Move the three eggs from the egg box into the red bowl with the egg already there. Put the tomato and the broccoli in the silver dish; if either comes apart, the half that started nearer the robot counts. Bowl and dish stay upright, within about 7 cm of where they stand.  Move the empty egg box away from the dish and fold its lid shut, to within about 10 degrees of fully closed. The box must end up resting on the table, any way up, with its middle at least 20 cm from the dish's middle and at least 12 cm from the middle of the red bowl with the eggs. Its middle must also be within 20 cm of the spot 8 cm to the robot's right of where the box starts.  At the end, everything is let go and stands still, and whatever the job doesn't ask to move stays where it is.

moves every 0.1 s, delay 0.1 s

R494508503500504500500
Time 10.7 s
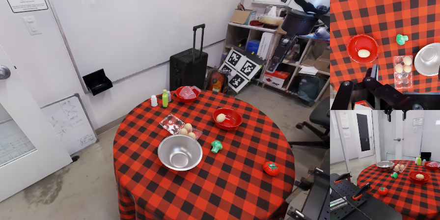C539 R585569383488599507433497425088e650476277

R488516506499508500500
R480527511499513500500
R473534514498516500500
R472535514498517500500
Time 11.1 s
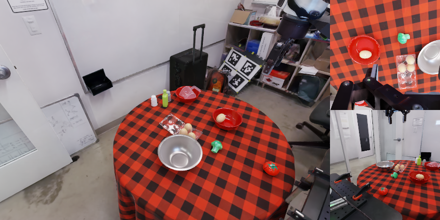C539 R581574385489599508427497432088e646475281

R470536515497518500494
R469535517498519500494
R469531518498518500495
R468532519498518500500
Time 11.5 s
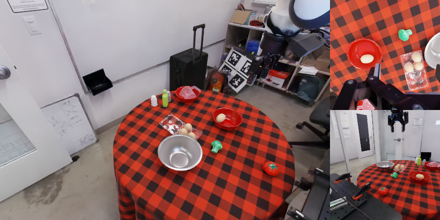C539 R575586388491599508416497446082e638476289

R467533520497519500500
R468531519498518500500
R467533520498518500496
R466534520498519500500
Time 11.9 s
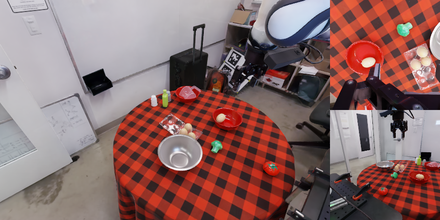C539 R567595392493599508408497461082e629478297

R468532519498518500500
R467533520497518500500
R466535520497519500500
R468533520498518500500
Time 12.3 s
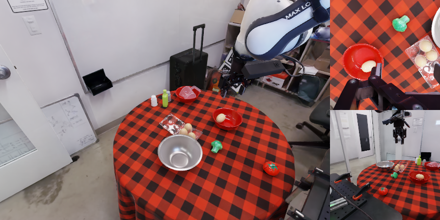C539 R561604396495600507403497475078e622482305

R467534520498519500495
R466536520498519500495
R467533519498518500500
R467535520498518500500
